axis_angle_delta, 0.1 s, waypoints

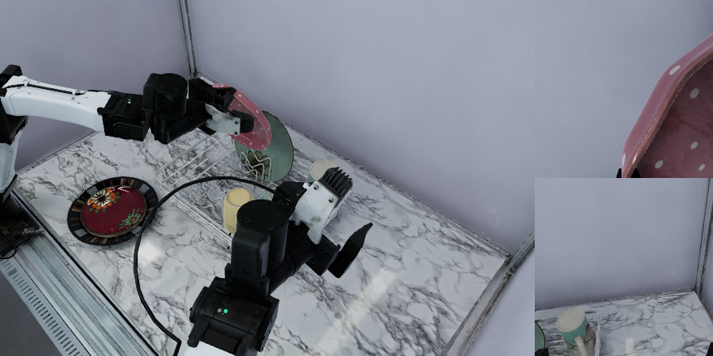R 324 -338 381, 99 1 -14, -1 -99 -16, 93. L 454 32 336, 99 7 -11, -11 4 -99, 3. Camera -30 -529 865, 50 46 -73, 68 -73 0

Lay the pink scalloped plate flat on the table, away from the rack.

right position: 0.0 0.0 0.0
left position: 0.4 -0.4 -1.6; rotation: 0.58 0.65 -0.50 1.6; gripper: 0.0
